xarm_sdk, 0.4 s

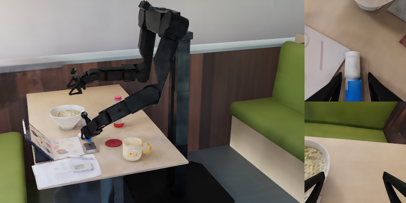R 613 -270 177, 85 -9 -52, -1 -99 16, 99. L 578 91 19, 37 -61 -70, -85 -53 1, 44. Base. Camera 794 1914 879, -29 -89 -34, -95 31 0
right.set_servo_cartesian([613.0, -270.2, 177.4, 162.9, -57.0, 13.9])
right.set_gripper_position(844)
left.set_servo_cartesian([578.1, 91.2, 18.9, 179.5, -45.6, -57.9])
left.set_gripper_position(376)
base.move(0.0, 0.0, 0.0)

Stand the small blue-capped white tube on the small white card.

left.set_servo_cartesian([580.3, 90.8, 19.8, 179.8, -45.6, -58.0])
left.set_gripper_position(0)
